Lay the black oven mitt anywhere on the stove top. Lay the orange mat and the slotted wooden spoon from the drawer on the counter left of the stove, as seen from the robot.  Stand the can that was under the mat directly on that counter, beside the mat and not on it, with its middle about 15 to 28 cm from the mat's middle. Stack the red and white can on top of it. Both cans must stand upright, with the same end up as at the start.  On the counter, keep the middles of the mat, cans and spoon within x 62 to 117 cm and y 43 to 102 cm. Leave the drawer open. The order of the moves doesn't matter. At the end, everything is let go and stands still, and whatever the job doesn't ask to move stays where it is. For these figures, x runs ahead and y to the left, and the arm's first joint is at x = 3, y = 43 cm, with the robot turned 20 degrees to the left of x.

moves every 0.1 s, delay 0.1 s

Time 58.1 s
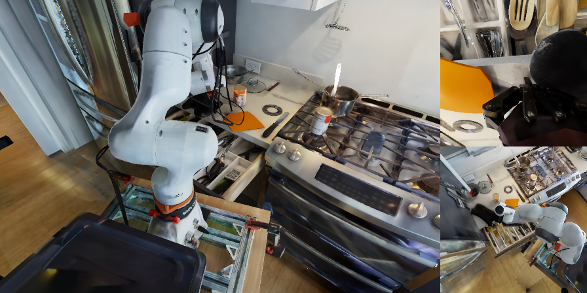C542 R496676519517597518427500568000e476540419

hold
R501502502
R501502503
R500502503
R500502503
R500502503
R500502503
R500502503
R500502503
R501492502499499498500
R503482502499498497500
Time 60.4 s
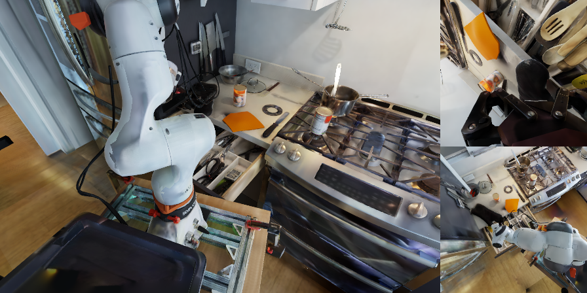C542 R471660508567565536428569511088e447531408

R477508482494475464500
R479511484494476465500
R484512487495479469500
R488511490496481472500
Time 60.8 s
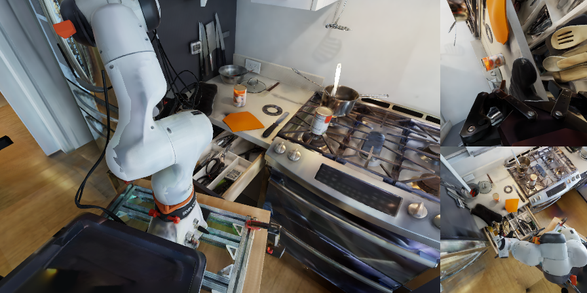C542 R463663504573545551452587492088e438535407

R493508493497485477500
R496505494497489481500
R500501495498494488500
R503497497499497492500
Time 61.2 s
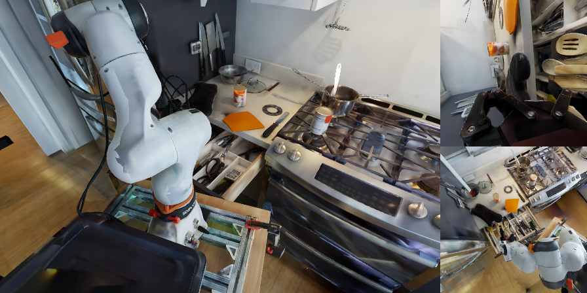C542 R458667502572531562475595482088e430541408

R505495498499499495500
R506494498499500496500
R506494497499500496500
R505495496499500497500
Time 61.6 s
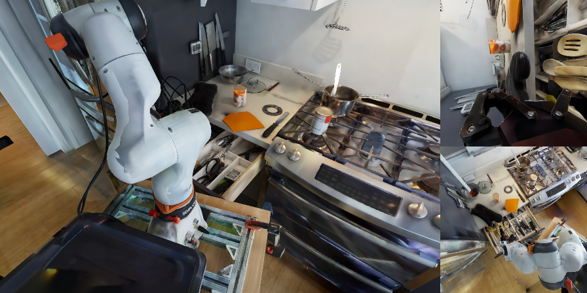C542 R458667502572529563477596482088e429542408

R503496496
R502497497
R501497498
R500497498
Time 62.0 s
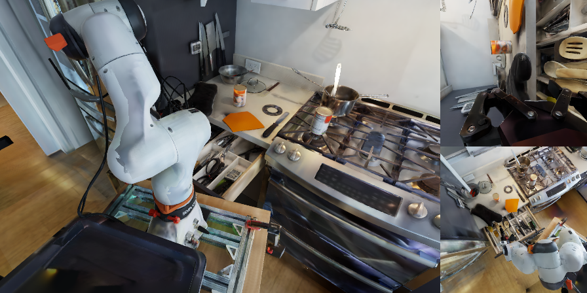C542 R459666502572528563479596481088e428542408

R500497499
R500498499
R500498499
hold
hold
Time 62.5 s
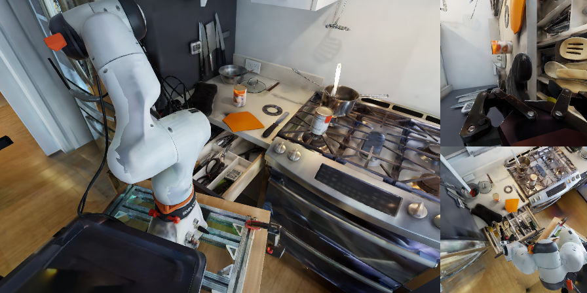C542 R459666501572528563479596481088e428541407

hold
hold
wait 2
R502507503504501496500
R504514506507501492500
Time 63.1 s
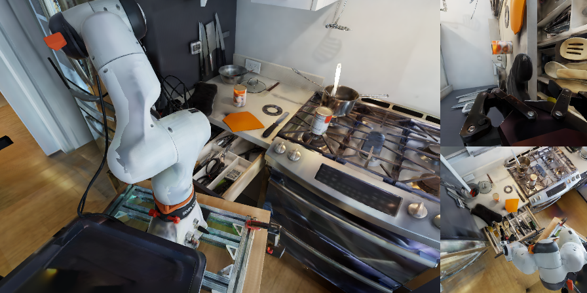C542 R460665501573528563480596481088e428542407

R508525512513501486500
R509537519517501482500
R515538528516500484500
R522536534513500488500
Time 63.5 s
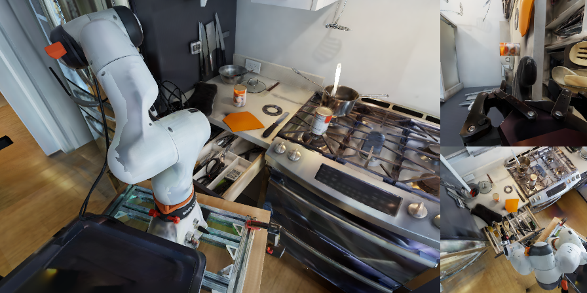C542 R463667503576512564492599490088e424550410

R529526538509500494500
R532516541507500498500
R529510538505500500500
R526511534503499502500
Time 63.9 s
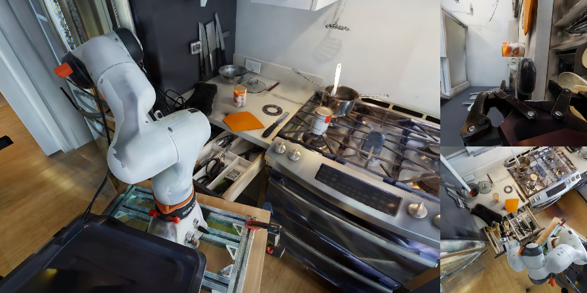C542 R472672511577500564502600498088e420563416

R516513524502499502500
R507515516
R500516510
R497516508500498502500
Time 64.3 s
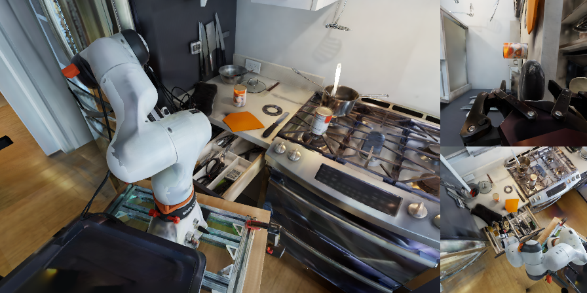C542 R478671516577499563502600499088e423565419

R497515507500498502460
R498514507500498502460
R499512506501499502460
R501509505501499502460
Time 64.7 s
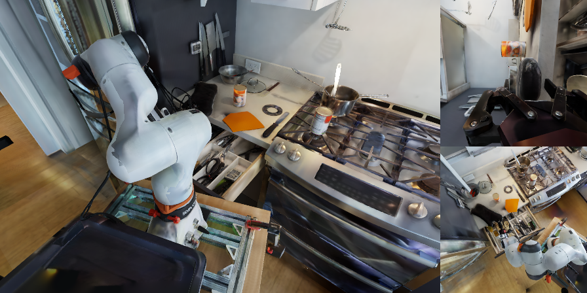C542 R477673517577500564501600499071e423567419

R502505503501500501460
R502502502501500501460
R501500501500500501460
R500499500500500500462
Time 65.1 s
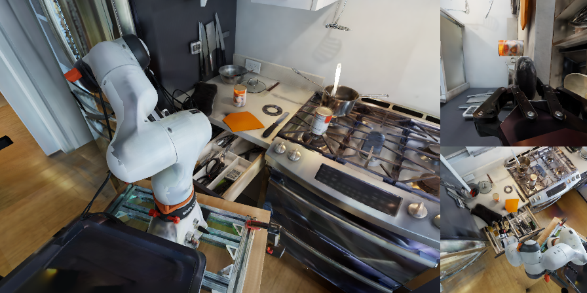C542 R477675518576500565500600500029e423569420

R500499499500500500471
R500500499500500500472
R500500499500500500472
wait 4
R502489497
R504479494
R508461490
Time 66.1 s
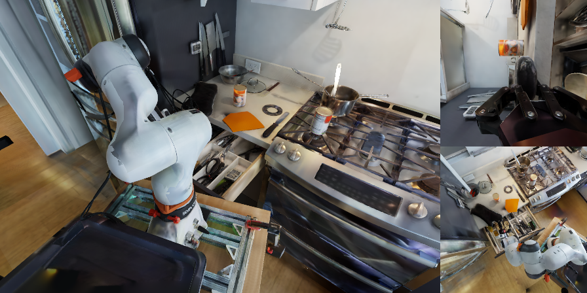C542 R477675518576500565501600500028e423568420

R511444486
R514429482
R514420478
R513423475
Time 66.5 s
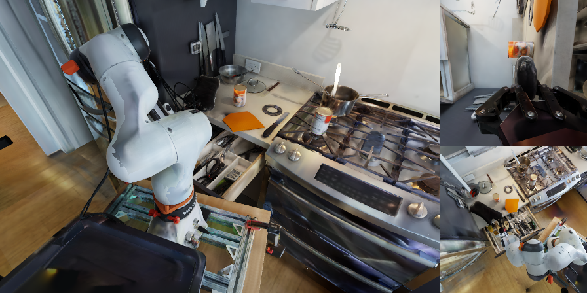C542 R480663518576498565501600502028e425559417

R512428473497501502490
R510441475496501501490
R508452477496500501490
R504469481497500500490
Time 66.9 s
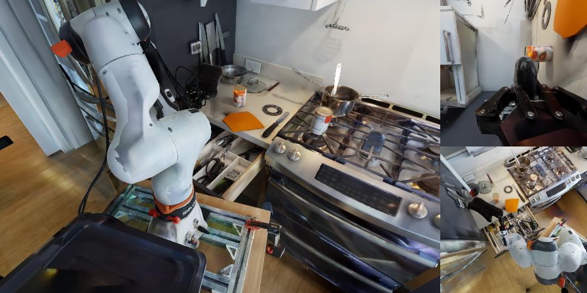C542 R485644515576499565500600502028e430543410

R501481484
R499489487
R498492490
R498492492
